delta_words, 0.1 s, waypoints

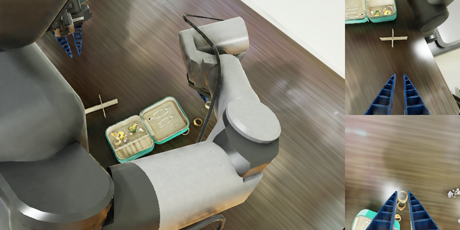R 93 910 497, 8 99 11, 80 0 -60, 19. L -240 852 609, 16 86 -48, -95 0 -32, 15. Camera 955, 0 89 45, 100 0 0

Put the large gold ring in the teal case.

R up 8 away 1 tipaway 0 close 6 L right 0 tipaway 0
